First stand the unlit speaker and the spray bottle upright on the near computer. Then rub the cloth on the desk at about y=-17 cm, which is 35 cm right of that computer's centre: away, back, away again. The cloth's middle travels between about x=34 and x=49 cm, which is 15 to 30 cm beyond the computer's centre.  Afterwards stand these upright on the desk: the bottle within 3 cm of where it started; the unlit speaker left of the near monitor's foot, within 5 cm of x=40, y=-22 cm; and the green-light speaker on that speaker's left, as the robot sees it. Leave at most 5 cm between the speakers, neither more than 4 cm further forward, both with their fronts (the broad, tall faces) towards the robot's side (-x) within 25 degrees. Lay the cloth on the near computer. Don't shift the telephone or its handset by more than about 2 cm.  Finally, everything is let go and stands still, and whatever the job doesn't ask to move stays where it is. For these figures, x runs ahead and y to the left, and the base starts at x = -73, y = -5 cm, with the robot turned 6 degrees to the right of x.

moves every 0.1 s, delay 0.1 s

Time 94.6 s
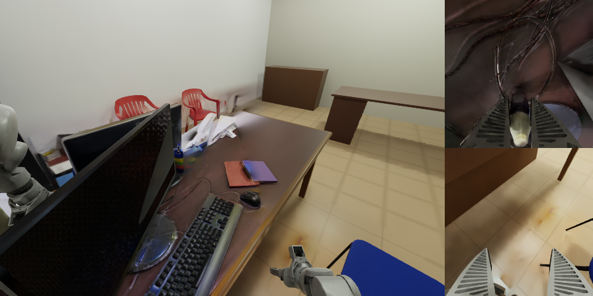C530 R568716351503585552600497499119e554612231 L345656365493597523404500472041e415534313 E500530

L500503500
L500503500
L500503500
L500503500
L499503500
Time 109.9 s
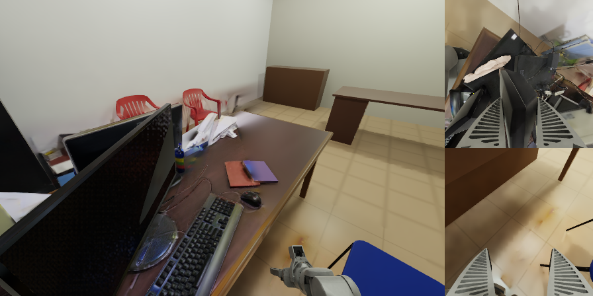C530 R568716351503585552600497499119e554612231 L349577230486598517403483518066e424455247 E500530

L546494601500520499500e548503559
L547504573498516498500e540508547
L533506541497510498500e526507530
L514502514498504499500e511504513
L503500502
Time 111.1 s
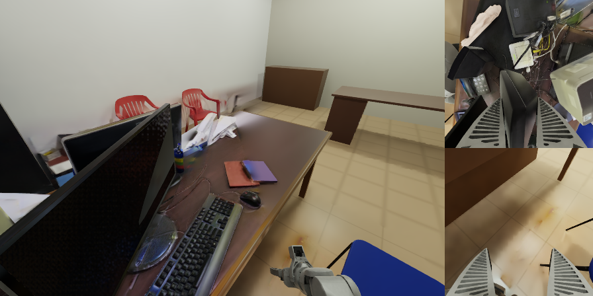C530 R568716351503585552600497499119e554612231 L367576272493598519412485544066e444457273 E500530

L493538557500506504500e494520537
L499552566501507503500e494527543
L508564567501506502500e493532546
L519573563501505501500e495536545
L527576552501503500500e497538541
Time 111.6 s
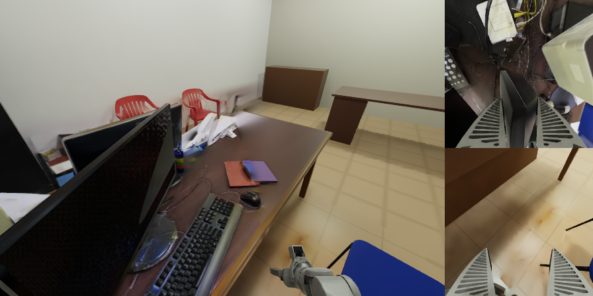C530 R568716351503585552600497499119e554612231 L367596303491597524418479553066e442467289 E500530

L531573538501501499500e497537535
L531564526500499498500e498533528
L526550514e498526520
L515531505e499516512
L505513500e498507505
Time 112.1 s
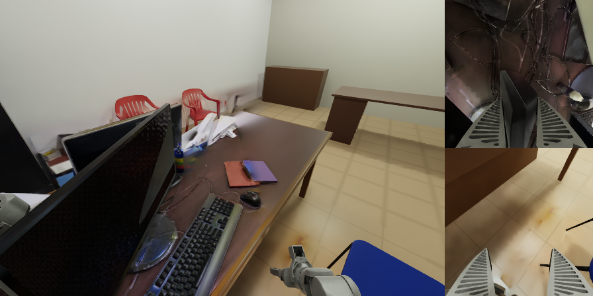C530 R568716351503585552600497499119e554612231 L383629324493596526419479555066e442483305 E500530

L500504499
hold
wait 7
L500503500
L500505500
L501506500
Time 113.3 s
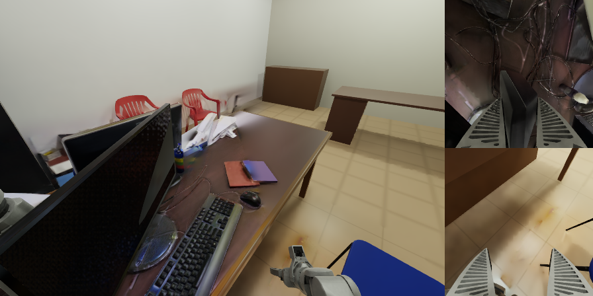C530 R568716351503585552600497499119e554612231 L384632324492596526419479555066e441485306 E500530

L501505500
L501505500
L501504501
L502503501
L501501502
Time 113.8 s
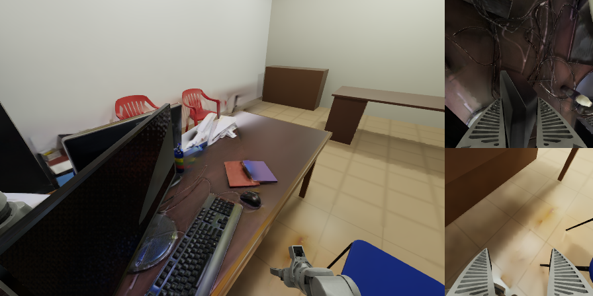C530 R568716351503585552600497499119e554612231 L384635323492596526419479555066e440487307 E500530

L501500504
L501500504
L501501502
L501501501
L501500501
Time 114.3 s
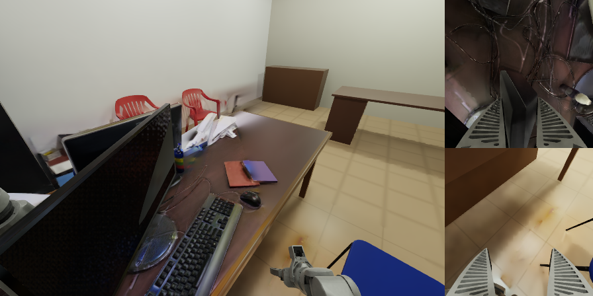C530 R568716351503585552600497499119e554612231 L383635325492596526419478554066e440487307 E500530

L501500501
L501500502
L501500502
L501500502
L501500502
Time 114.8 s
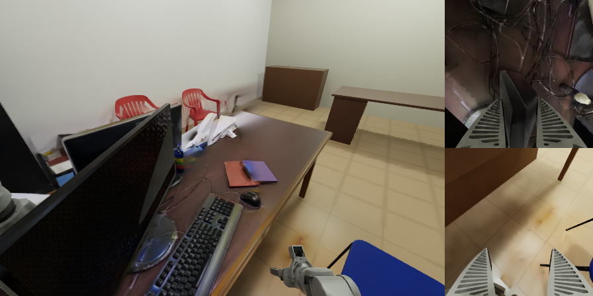C530 R568716351503585552600497499119e554612231 L383635326492596526419479554066e441487307 E500530

L501500502
hold
L501500500500500499540
L501500500500500499540
L501500499500500500529
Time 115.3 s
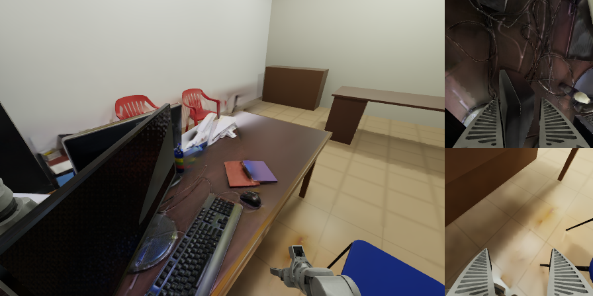C530 R568716351503585552600497499119e554612231 L383635327493596526419479554089e441487307 E500530

L501500500500500500509
hold
hold
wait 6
L500496499500501499500e498497498
L498483495500504498500e496488491
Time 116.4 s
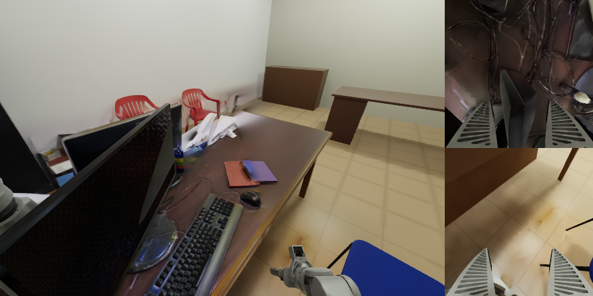C530 R568716351503585552600497499119e554612231 L383635327493596526419479554107e441487307 E500530

L495465488499506497500e493475481
L495449479498508495500e491464470
L494439465497509494500e489458459
L495435447496510494500e488455450
L498436429495509493500e488457442
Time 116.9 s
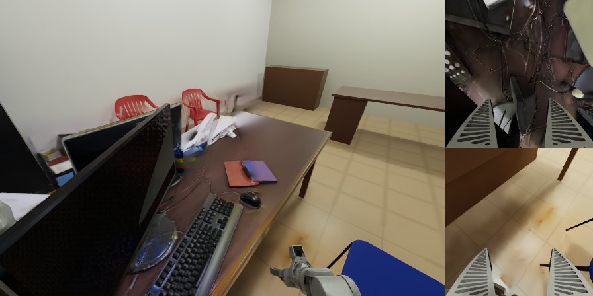C530 R568716351503585552600497499119e554612231 L381614312504598520425490566107e436473294 E500530

L503441416493507492500e489461437
L508451408492505491500e490467435
L512461408492504491500e491475437
L516471418493503491500e493482444
L515481436495502493500e495488456
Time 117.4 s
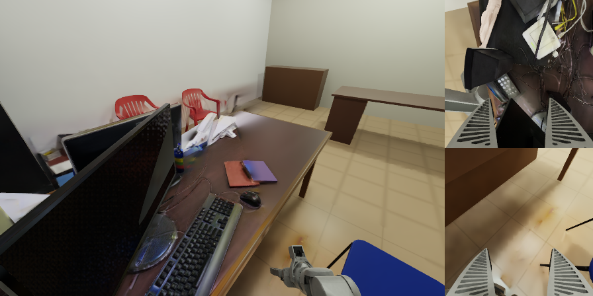C530 R568716351503585552600497499119e554612231 L383590269519598503432511573107e431457267 E500530

L510490462498501496500e497494472
L504496486e499498488
L501498496
L500499498
L500500498
